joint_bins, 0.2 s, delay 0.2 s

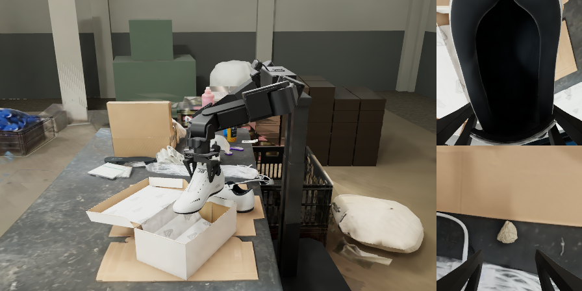R joints -55 1 75 -71 -52 25 74, 407 131 72, 0 27 -96, 100 0 0, 59. L joints 111 -70 -127 75 -67 -52 64, 407 607 241, 3 17 -99, -79 61 8, 73. Camera 484 1844 811, -10 -93 -34, -99 11 0

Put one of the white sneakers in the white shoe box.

128 129 129 128 128 128 127 153 123 130 128 118 126 135 131 83
